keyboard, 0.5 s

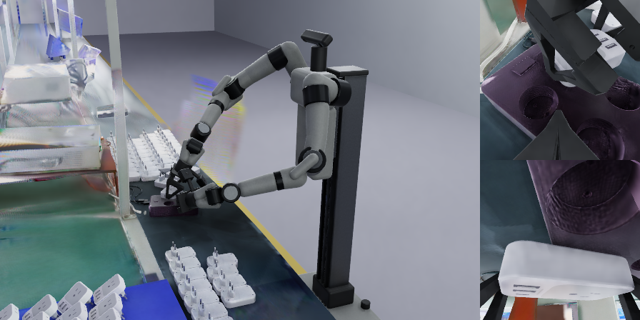R -261 763 1753, -49 87 -1, 1 0 -100, 90. L -220 767 1668, -61 39 69, 75 2 66, 0. Camera 819, 0 34 94, 100 0 0

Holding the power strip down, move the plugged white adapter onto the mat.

R> r1 w2 e9
